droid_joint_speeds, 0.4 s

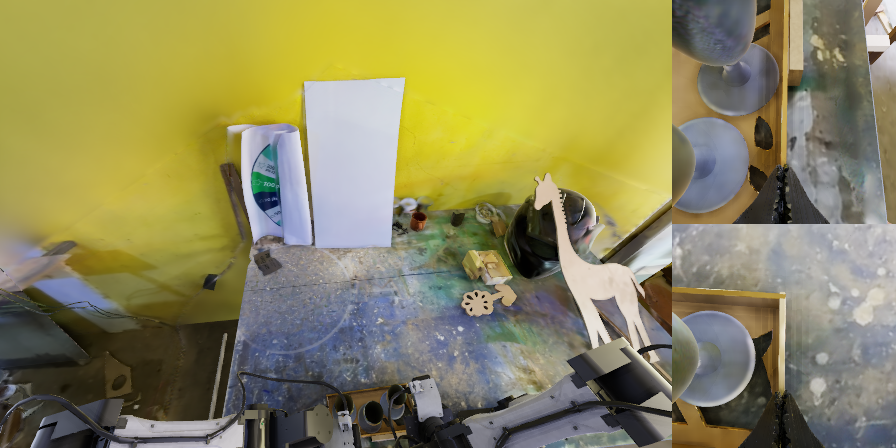R joints 103 84 34 -45 29 98, 42 -117 28, 49 4 -87, 10 -100 0, 3. L joints -85 58 11 -4 3 3, 9 66 30, 0 -63 -78, -100 0 1, 3. Camera -59 71 810, 68 -5 -73, -9 -100 -2

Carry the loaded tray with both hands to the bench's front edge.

[0.00, 0.01, 0.00, 0.01, 0.00, 0.00, 0.83, 0.00, 0.02, 0.00, 0.02, 0.00, 0.00, 0.83]
